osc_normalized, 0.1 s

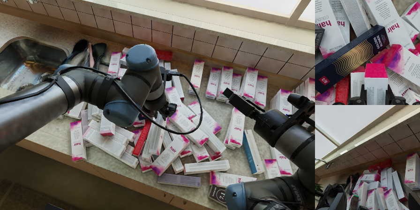R 524 -93 304, 66 69 -31, 37 -65 -67, 88. L 473 106 128, 6 -17 -98, 10 -98 18, 27. Camera 153 11 791, 47 16 -87, 33 -94 1

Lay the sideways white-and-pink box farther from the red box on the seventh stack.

[0.000, 0.000, 0.000, 0.000, 0.000, 0.000, -1.00, 0.075, -0.052, 0.104, -0.069, -0.005, 0.028, 1.00]
